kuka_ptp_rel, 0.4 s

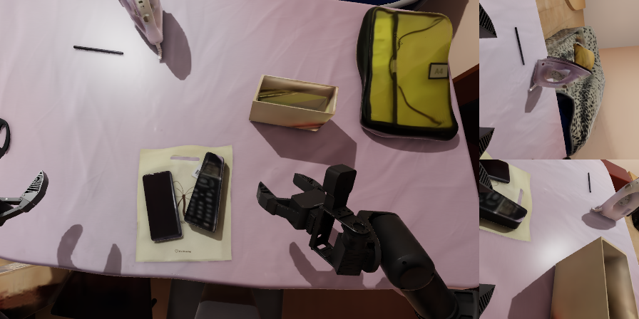R joints -17 -46 19 -137 -122 47 -60, 382 -65 150, 52 54 -66, 31 -84 -44, 94. L joints 18 21 58 -136 22 51 -61, 372 446 214, 89 -36 -28, -38 -92 -2, 94. Camera 304 29 861, 16 -2 -99, 10 -99 3

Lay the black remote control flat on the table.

R: PTP_REL {A1 -43.57, A2 16.60, A3 51.08, A4 10.06, A5 -12.70, A6 -46.09, A7 -12.57}
